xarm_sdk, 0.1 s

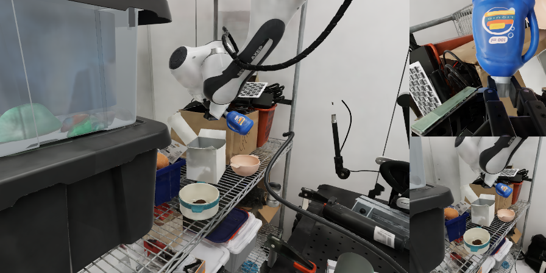R 709 -191 251, 8 -80 -59, 25 59 -77, 20. Camera 185 579 453, 60 -74 -30, -78 -63 0
arm.set_servo_cartesian([709.2, -190.8, 250.9, -127.7, 14.4, 174.8])
arm.set_gripper_position(195)

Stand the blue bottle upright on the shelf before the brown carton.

arm.set_servo_cartesian([664.5, -260.0, 243.6, -128.1, 29.1, 166.6])
arm.set_gripper_position(1)
